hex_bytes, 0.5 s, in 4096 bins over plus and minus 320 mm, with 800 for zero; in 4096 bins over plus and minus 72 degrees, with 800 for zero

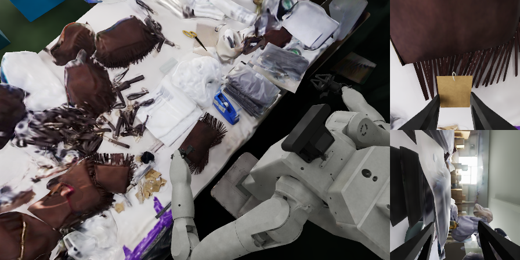R 753 1245 710, -88 0 47, 0 -100 1, 59. L -90 1360 198, 0 100 -2, 74 -1 -67, 39. Camera 1421, -1 96 29, 100 1 0

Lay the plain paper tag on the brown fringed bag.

800800800800800800548A837938337FD8038EBA13
